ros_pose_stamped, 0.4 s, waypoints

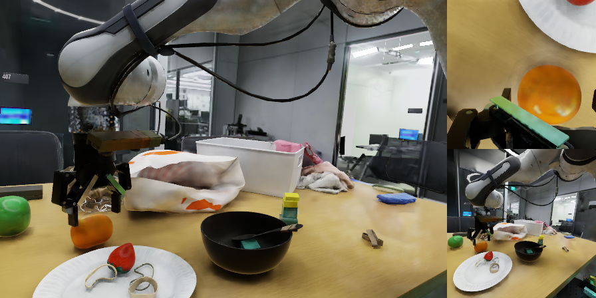R 618 213 56, -3 -1 -100, -13 99 0, 84. Camera 97 478 279, 62 -77 -13, -77 -63 6
pose: {position: {x: 0.6177, y: 0.2132, z: 0.0562}, orientation: {x: 0.067, y: -0.998, z: 0.003, w: 0.014}}
gripper: {position: 0.0844}

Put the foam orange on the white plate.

pose: {position: {x: 0.6272, y: 0.2165, z: 0.0296}, orientation: {x: 0.066, y: -0.998, z: -0.004, w: 0.004}}
gripper: {position: 0.0846}
